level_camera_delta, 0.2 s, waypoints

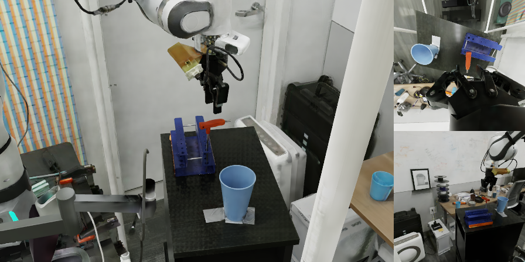R 38 650 1018, 1 100 -2, -37 2 93, 53. Camera 884, 0 59 81, 100 1 0

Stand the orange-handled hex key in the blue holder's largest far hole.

R495497503501498502501
